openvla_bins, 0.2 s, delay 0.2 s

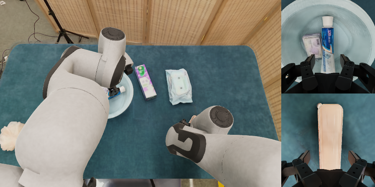R 230 185 826, -2 36 93, -83 -53 19, 80. L -148 -23 807, -21 47 86, 55 78 -30, 54. Camera 862, 1 -36 -93

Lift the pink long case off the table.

128 128 128 129 129 129 119 128 127 127 128 128 128 163
